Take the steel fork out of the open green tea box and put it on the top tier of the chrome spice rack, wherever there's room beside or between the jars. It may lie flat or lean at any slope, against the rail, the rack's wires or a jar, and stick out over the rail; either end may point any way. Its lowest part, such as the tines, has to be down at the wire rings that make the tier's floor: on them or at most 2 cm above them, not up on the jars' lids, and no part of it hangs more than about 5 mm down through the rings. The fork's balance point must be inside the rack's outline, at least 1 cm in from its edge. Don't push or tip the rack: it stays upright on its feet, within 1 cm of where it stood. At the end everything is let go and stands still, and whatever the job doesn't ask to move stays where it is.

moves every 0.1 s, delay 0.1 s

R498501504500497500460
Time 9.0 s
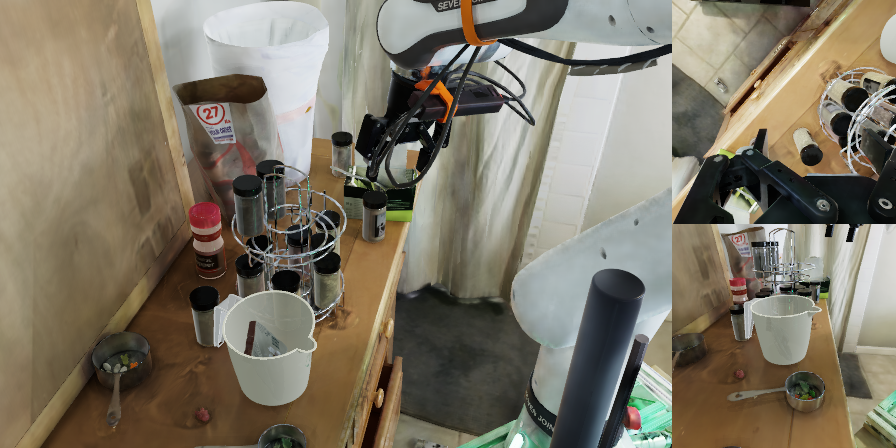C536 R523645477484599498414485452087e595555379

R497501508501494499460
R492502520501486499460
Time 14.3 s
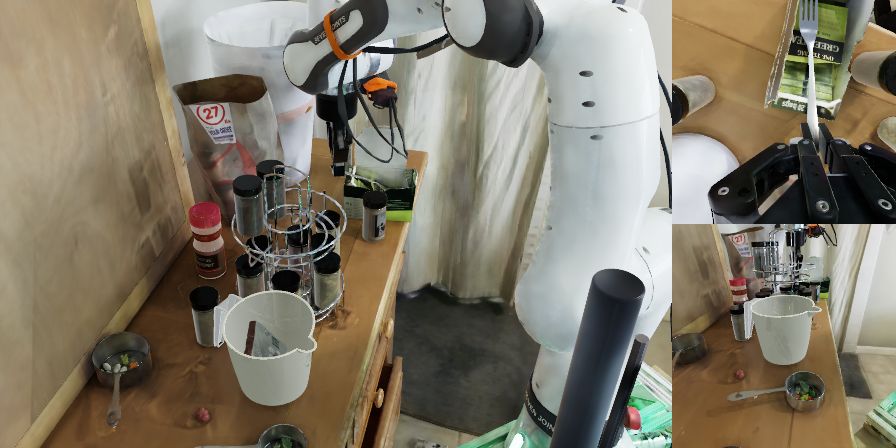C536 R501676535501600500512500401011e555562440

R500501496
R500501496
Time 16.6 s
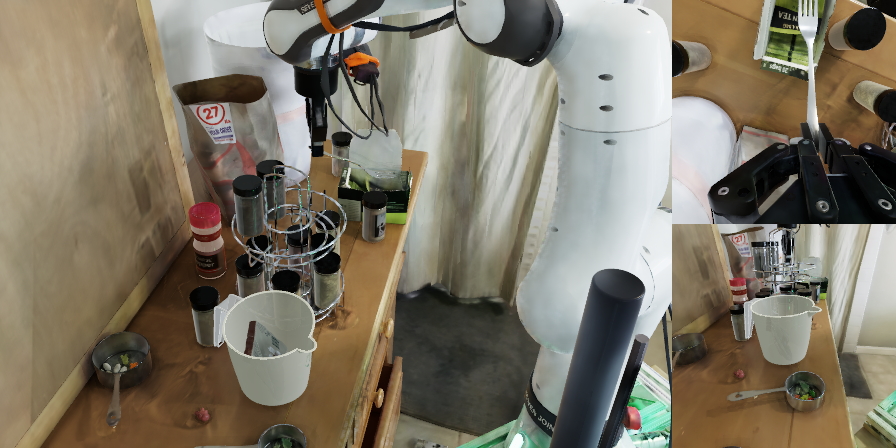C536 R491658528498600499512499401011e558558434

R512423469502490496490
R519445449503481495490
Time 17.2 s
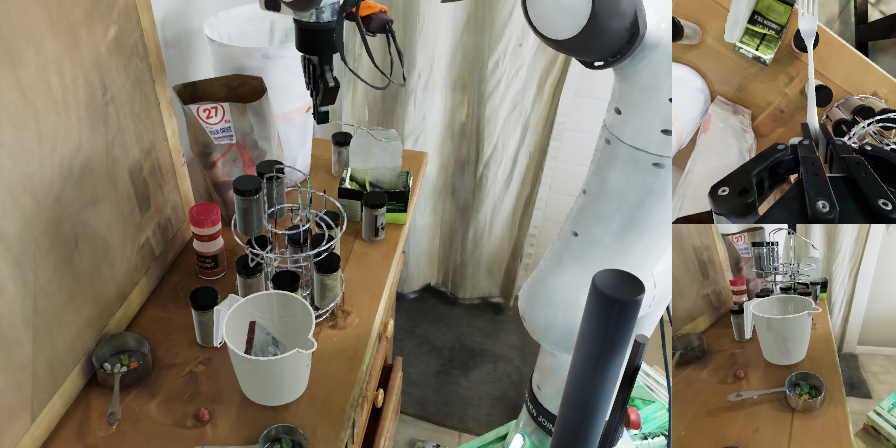C536 R495635507500600499535499406011e571551416

R539494419507470495490
R535498419507470495490
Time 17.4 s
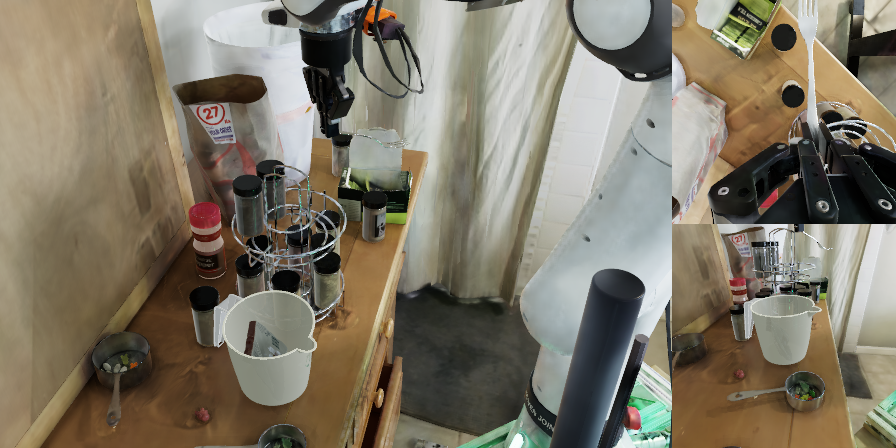C536 R499635494503600500549499413011e578549407

R530500421508470496490
R516501423508470497490
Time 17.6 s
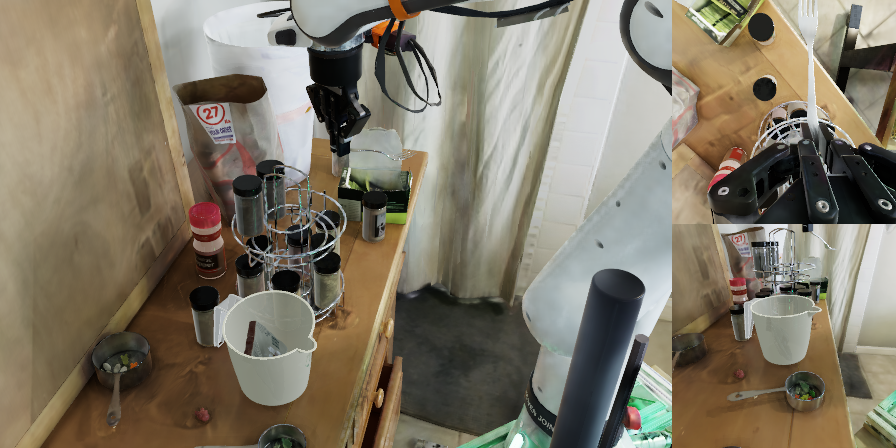C536 R503636481505600501561498421011e586550398

R504501425508470497490
R486500429508472498490
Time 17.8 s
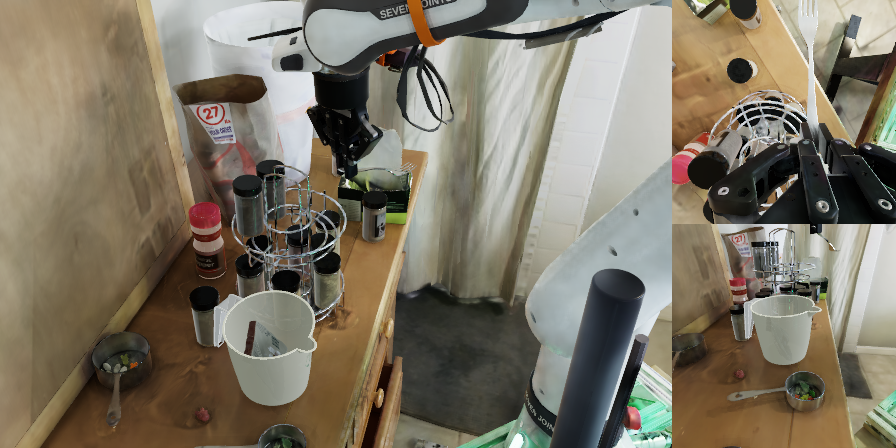C536 R504638467506600504572498430011e593552391

R473500433507474498490
R463499441506477499490
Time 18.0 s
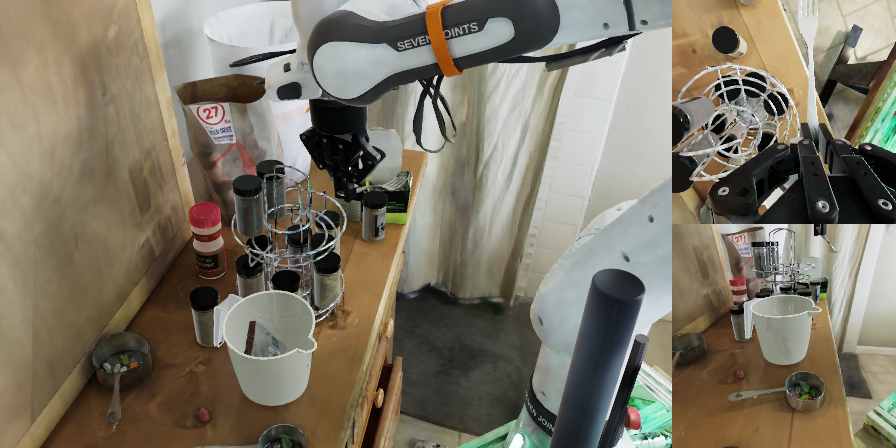C536 R503640455507599507581498441011e599553387

R457499448505479500490
R459497459503483501490
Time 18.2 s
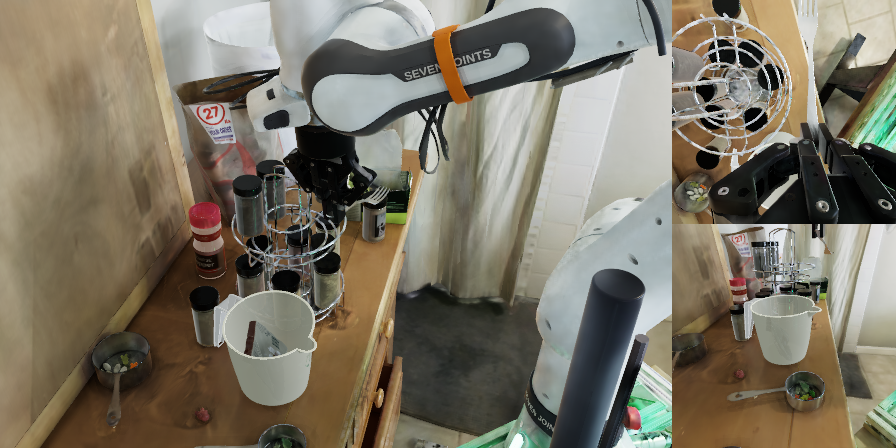C536 R499641445508599511587499451011e601554386

R462496467502486501490
R469495479501490501490
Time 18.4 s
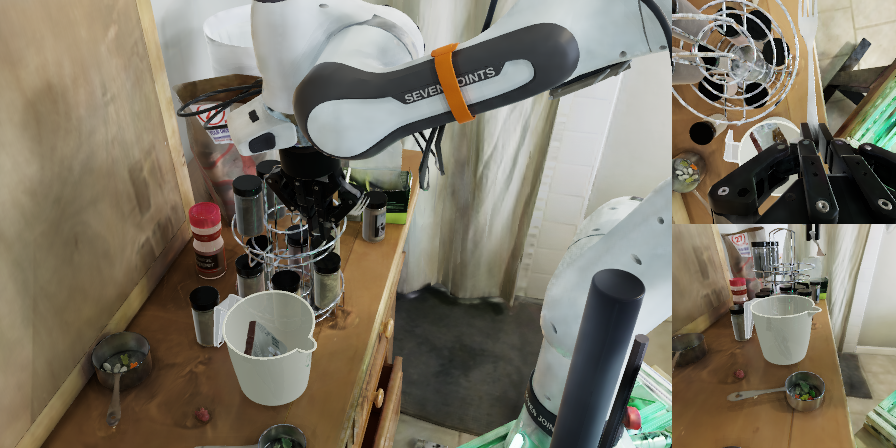C536 R494642437507599513591499459011e600554387

R473493487501493501490
R478490495500496501490
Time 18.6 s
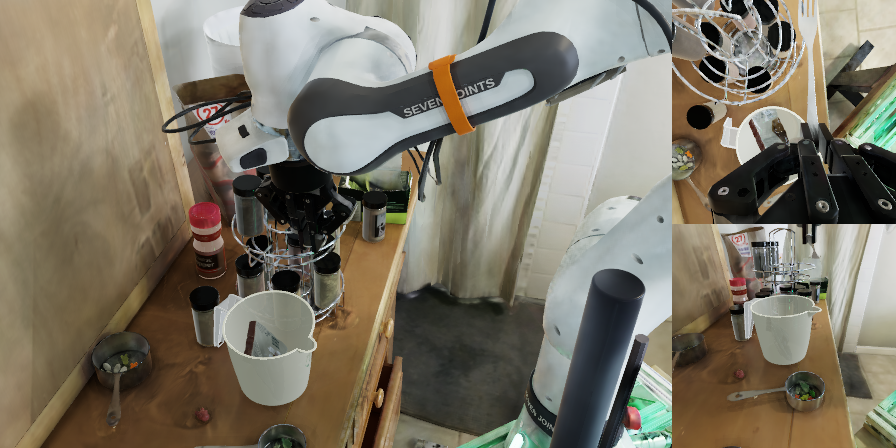C536 R492644434507599514593499463011e600554387

R481488499
R483487501
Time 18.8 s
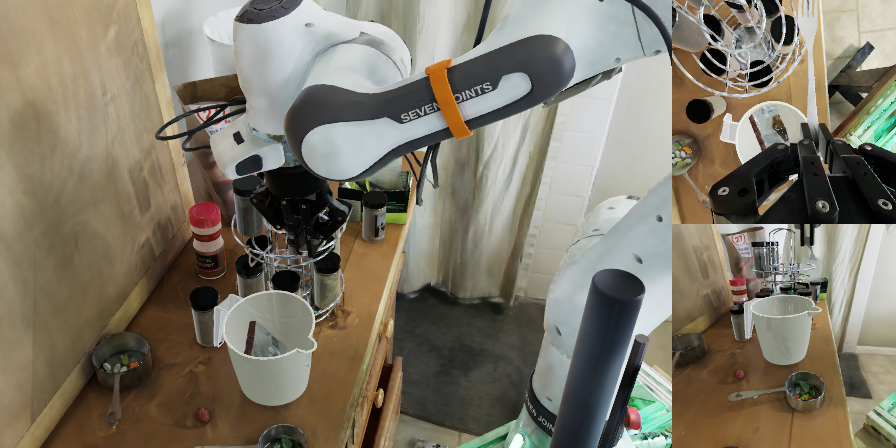C536 R491644432507599514594498465011e599553388

R484486501
R485486502
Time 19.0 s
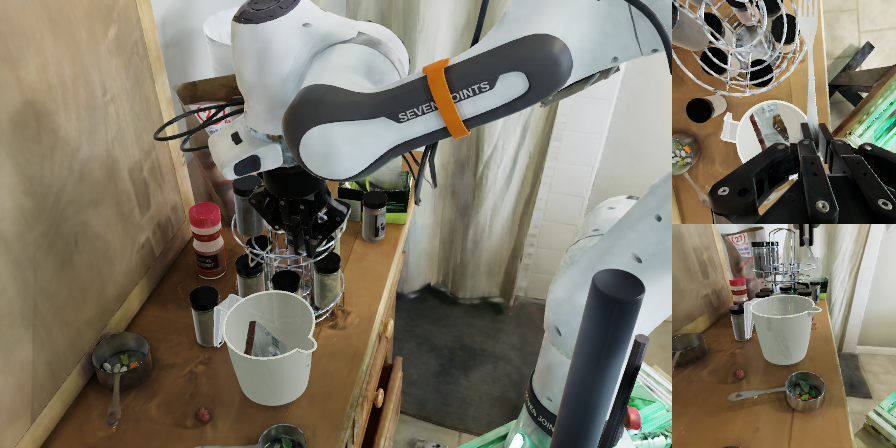C536 R490644432507599514594498465011e598553388

R487488501
R492492501
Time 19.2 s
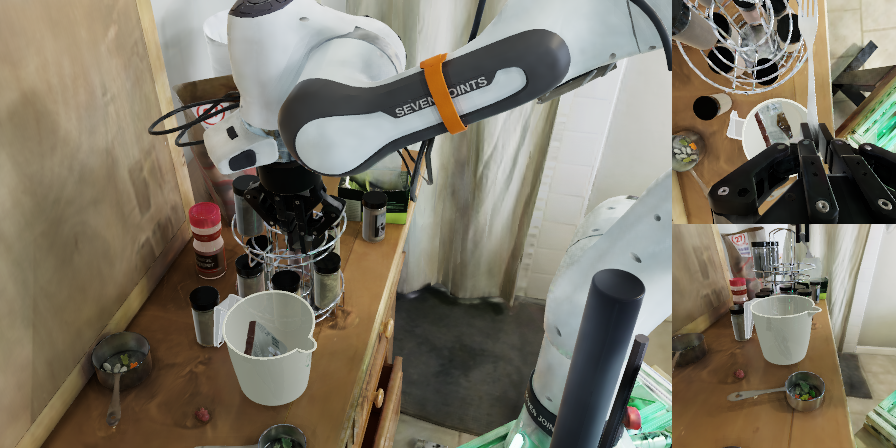C536 R488642432506599514594500465011e598553388

R497497501
hold
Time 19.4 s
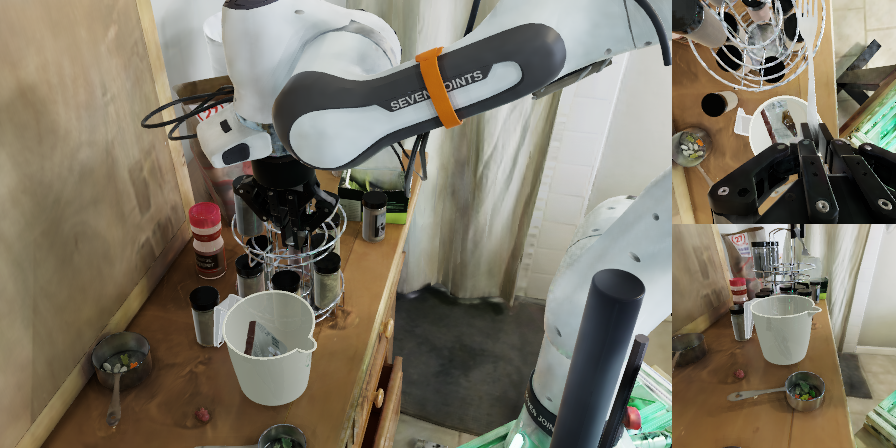C536 R486641432505599514594501465011e597553389

R503500501
R504500501
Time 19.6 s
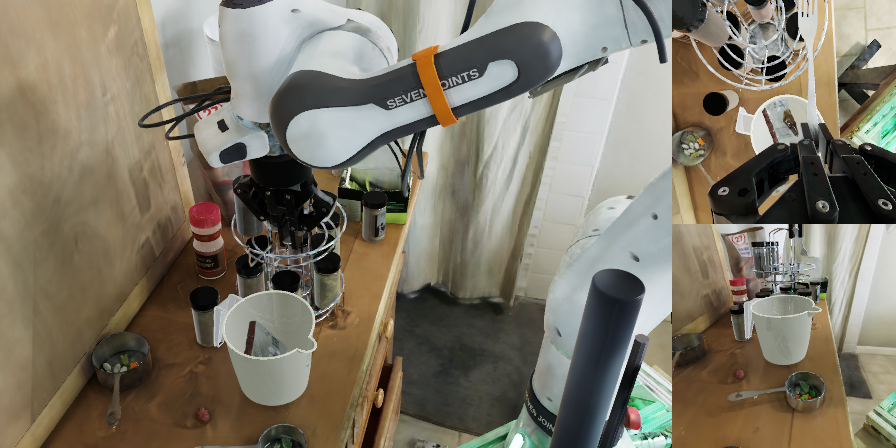C536 R486641432505599514594500466011e596552389

R504499501
R504499501
R504499501
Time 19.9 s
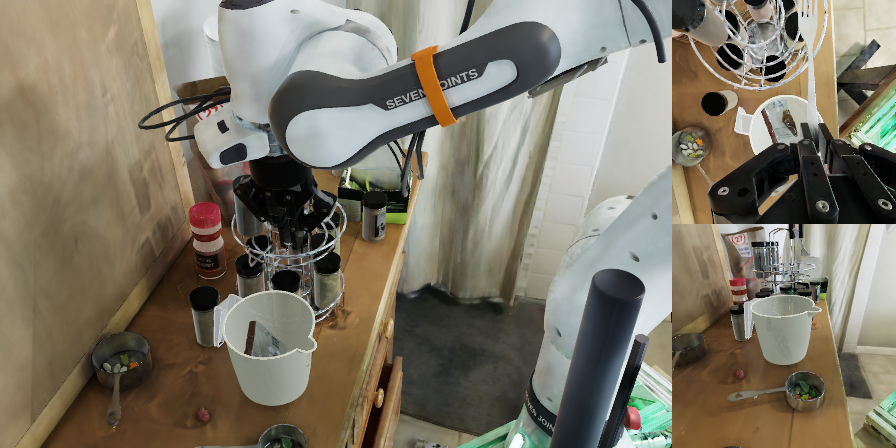C536 R486641432505599514594500466011e596552389

R503499501
R502498501
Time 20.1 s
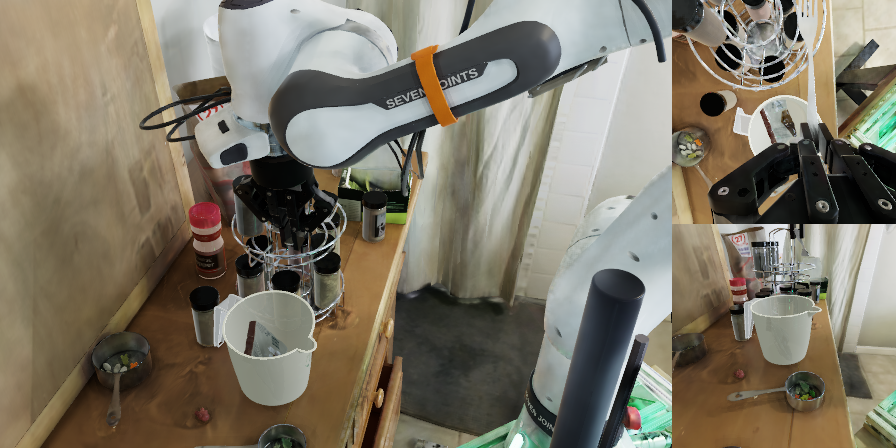C536 R486641432506599513594499466011e596552390

R502498501
R501498501
hold
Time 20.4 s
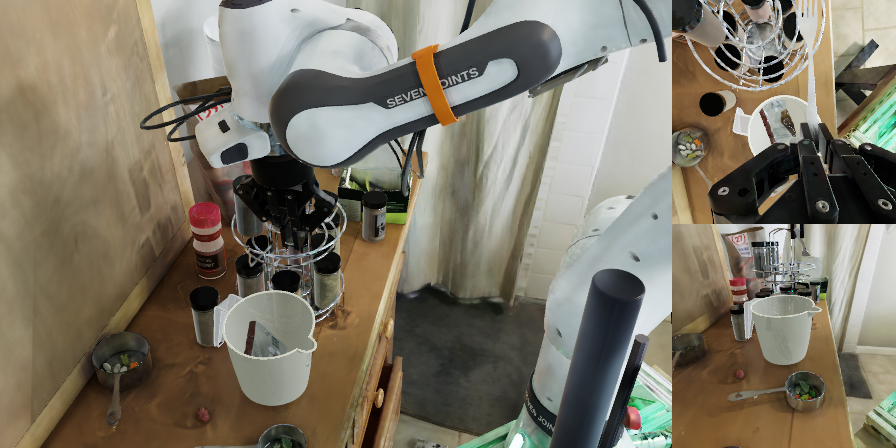C536 R486641432506599514594499466011e596552389

hold
hold
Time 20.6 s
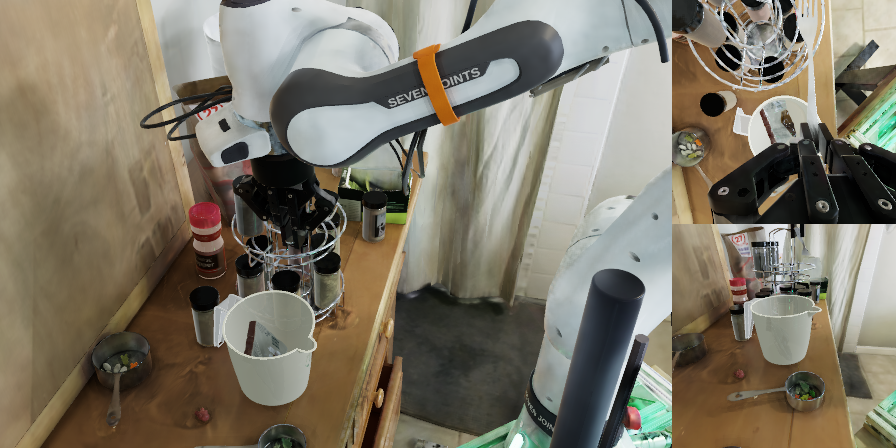C536 R487641433506599514594500466011e597553389

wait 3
R497505502
R493509505499501501490
R494522505
R494533506
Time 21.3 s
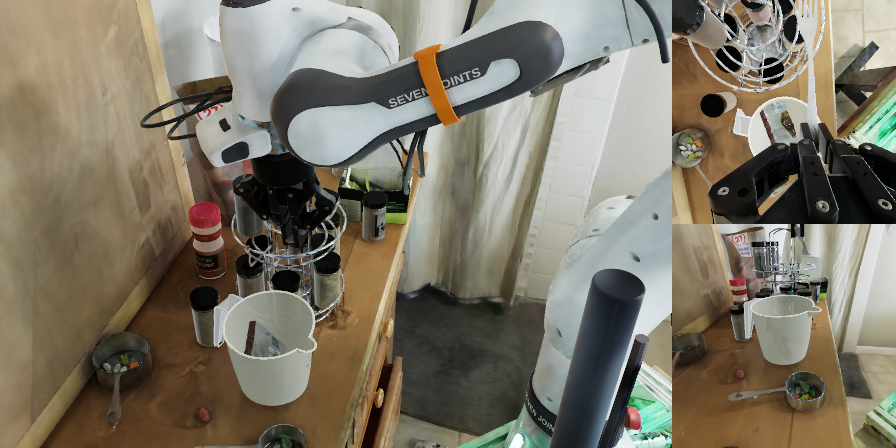C536 R487641433506599514594499466011e596552390

R494539505
R494532504
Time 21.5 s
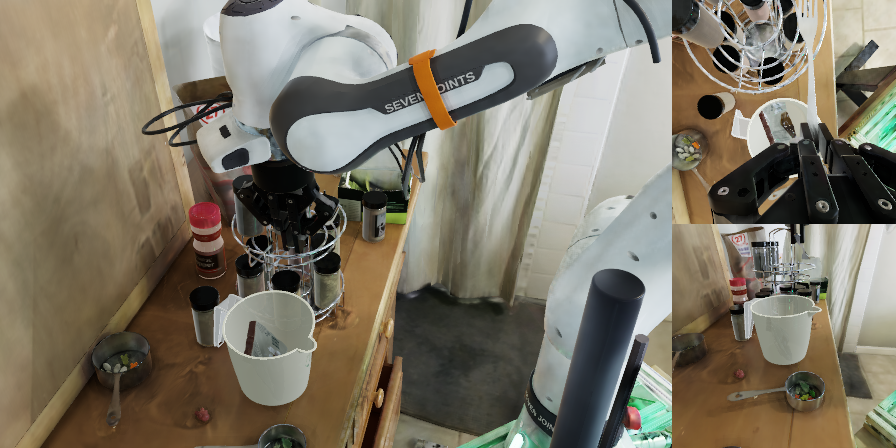C536 R487644433506599513594499466011e595552390

R496523510502501501490
R497516514503502501490
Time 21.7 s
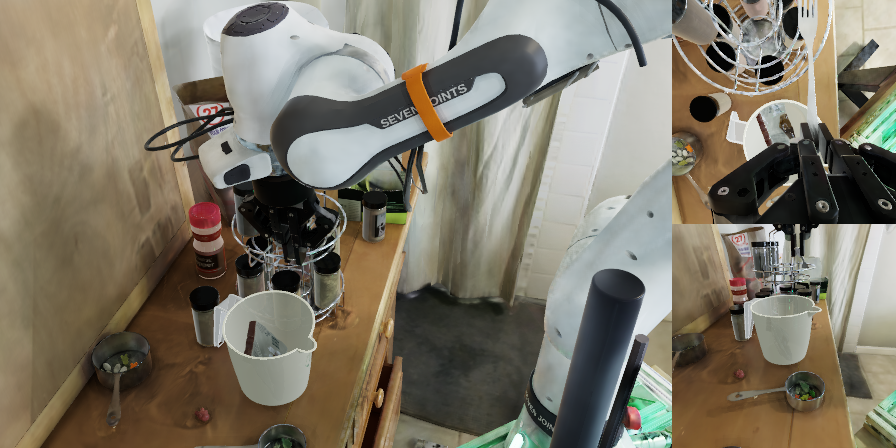C536 R487649434507599513594498466011e594552391

R498512517504502501490
R498511516504502501490
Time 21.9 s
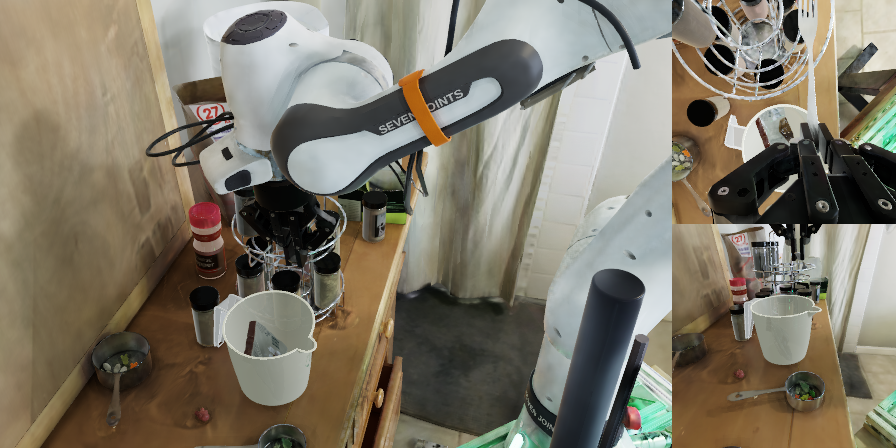C536 R487650435508599514594497467011e593551391

R497511515504502502490
R496511512503502502490
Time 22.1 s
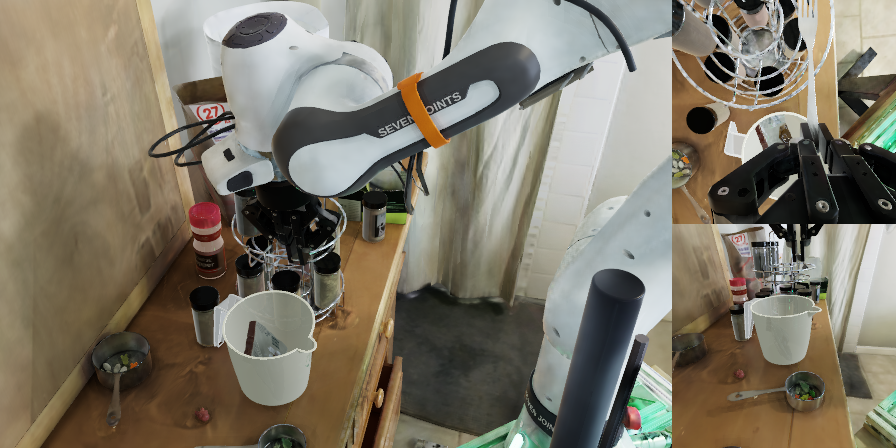C536 R488651437509598516594497467011e592551391

R496512510504502502490
R496513509504502502490
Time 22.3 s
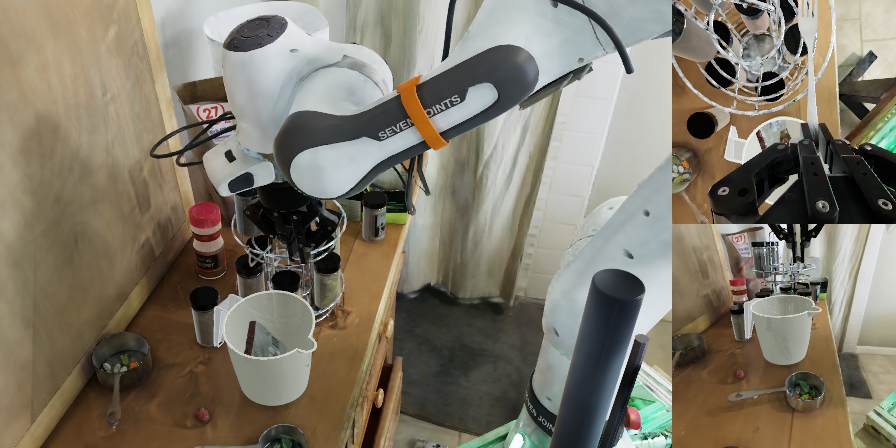C536 R488652439509598517594497467011e592551392

R496515508504502501490
R496513506504502502490
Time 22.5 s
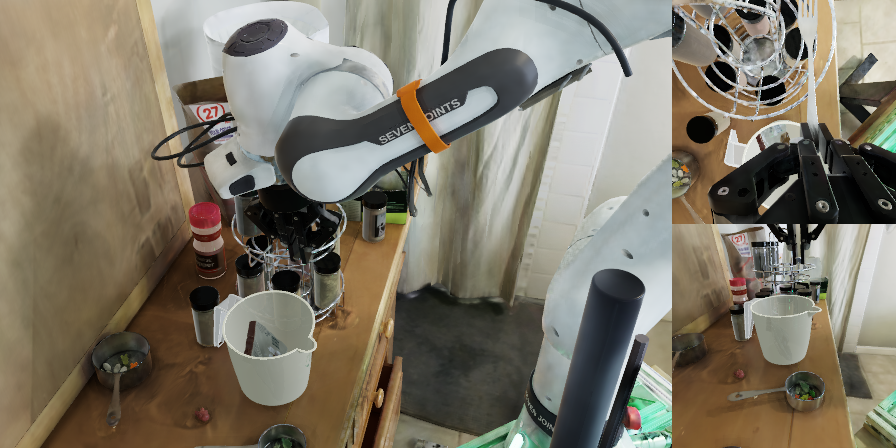C536 R488653440509598519594498466011e592551392

R495510504503502502490
R494508503502502502490
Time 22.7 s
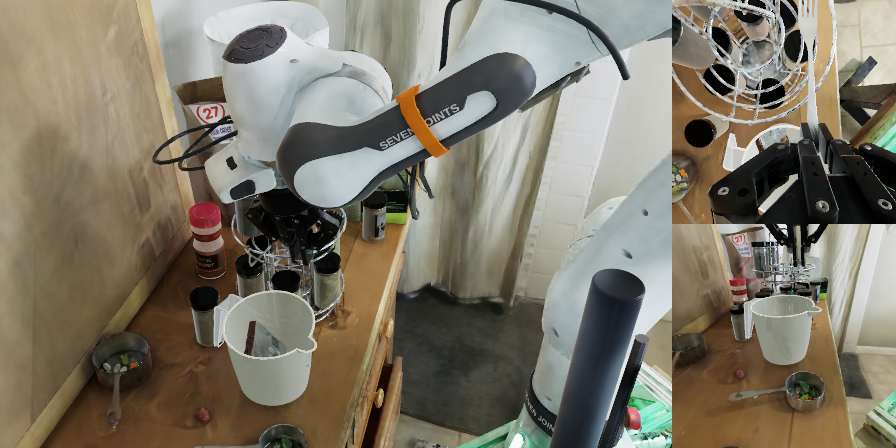C536 R489654440510598520594497466011e591551392

R494506503501502502490
R494506503501502502490
